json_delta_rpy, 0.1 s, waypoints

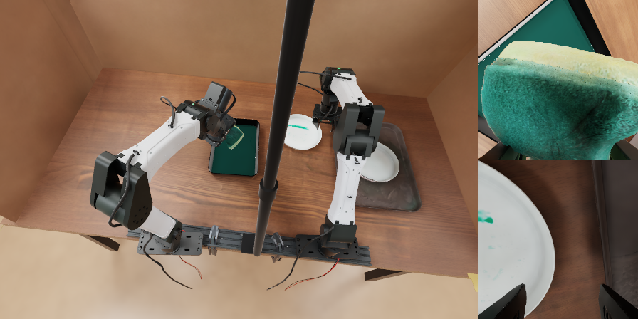R 445 -298 84, -5 -18 -98, -31 -93 19, 49. L 328 93 198, 48 -19 -85, 65 -57 50, 48. Camera -185 49 870, 52 -1 -86, 2 -100 2

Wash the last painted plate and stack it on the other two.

{"right": {"position": {"x": -0.2, "y": -1.2, "z": -13.8}, "rotation": {"roll": -1.3, "pitch": 1.6, "yaw": -0.5}, "grip": 0.53}, "left": {"position": {"x": -0.1, "y": -0.2, "z": 0.1}, "rotation": {"roll": 0.2, "pitch": -0.2, "yaw": 0.2}, "grip": 0.47}}
